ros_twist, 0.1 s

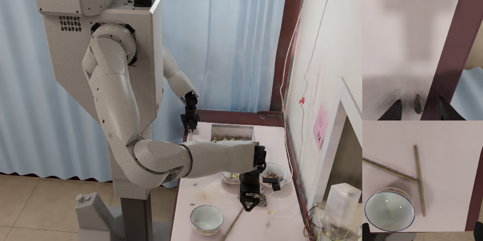R 501 -298 285, 0 1 -100, -1 -100 -1, 89. L 209 475 13, -5 -1 -100, -97 -24 5, 32. Base. Head 0 62. Camera 389 -1318 1314, -10 82 -56, 99 12 0

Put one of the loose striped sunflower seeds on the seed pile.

right_twist: {linear: {x: 0.000, y: 0.000, z: 0.000}, angular: {x: 0.00, y: 0.00, z: 0.00}}
right_gripper: {position: 0.089}
left_twist: {linear: {x: 0.000, y: 0.000, z: 0.000}, angular: {x: 0.00, y: 0.00, z: 0.00}}
left_gripper: {position: 0.018}
cmd_vel: {linear: {x: 0.000, y: 0.000}, angular: {z: 0.00}}
head: {pan: 0.00, tilt: 0.00}
